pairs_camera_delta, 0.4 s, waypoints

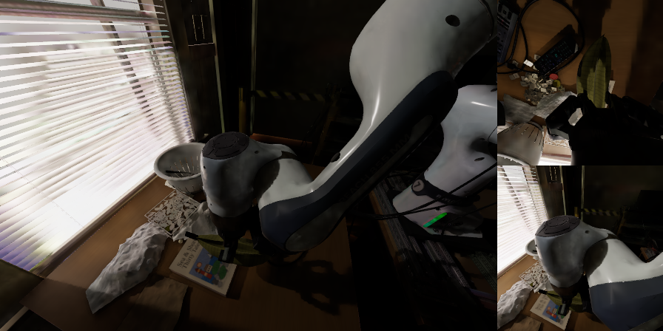R -41 230 462, -2 76 64, -22 63 -75, 40. Camera 596, 1 -77 -64

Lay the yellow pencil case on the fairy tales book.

position x=-101 y=+21 z=+3 rotation rx=-0.5 ry=+6.5 rz=+4.1 grip=-39
